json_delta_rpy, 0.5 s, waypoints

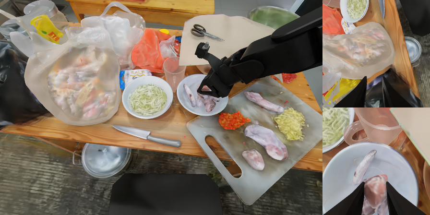R 500 -106 70, 25 40 -88, 83 -56 -1, 33. L 387 351 211, 33 -41 -85, -79 36 -49, 24. Base. Camera 218 25 429, 50 0 -87, 1 -100 0

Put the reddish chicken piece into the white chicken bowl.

{"right": {"position": {"x": 0.8, "y": -0.8, "z": -16.2}, "rotation": {"roll": -0.1, "pitch": 0.2, "yaw": -0.2}, "grip": 0.31}, "left": {"position": {"x": -0.1, "y": -0.1, "z": -0.1}, "grip": 0.26}}
